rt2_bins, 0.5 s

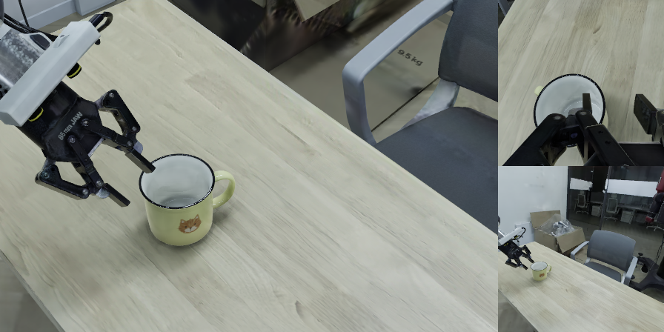R 544 184 125, 35 -66 -67, -94 -23 -26, 44. Camera 233 -347 770, 48 51 -72, 73 -69 0

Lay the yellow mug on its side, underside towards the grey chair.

0 131 134 123 122 130 138 121
